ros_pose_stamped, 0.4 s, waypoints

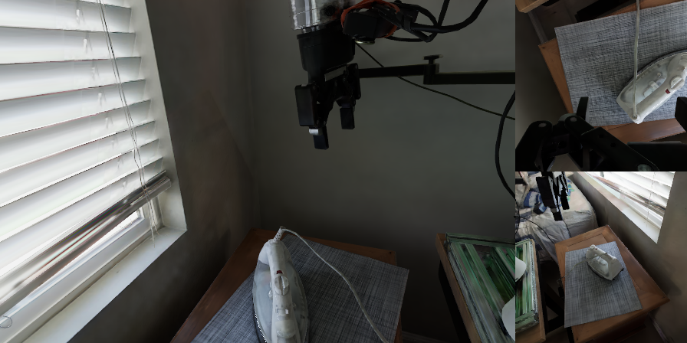R 302 -112 376, -13 -9 -99, 41 90 -14, 82. Camera 270 359 509, 32 -87 -37, -95 -32 -6
pose: {position: {x: 0.3021, y: -0.1119, z: 0.3764}, orientation: {x: -0.211, y: -0.974, z: 0.059, w: 0.053}}
gripper: {position: 0.0816}

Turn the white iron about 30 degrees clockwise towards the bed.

pose: {position: {x: 0.3586, y: -0.0837, z: 0.2958}, orientation: {x: -0.384, y: -0.922, z: 0.030, w: 0.033}}
gripper: {position: 0.0754}
